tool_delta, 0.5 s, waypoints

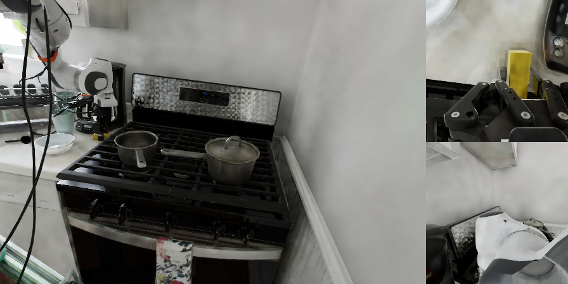R -466 463 965, -9 100 2, -1 -2 100, 42. Camera 480, 4 41 91, 99 -10 0

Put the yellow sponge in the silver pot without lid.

R500500499501500499458
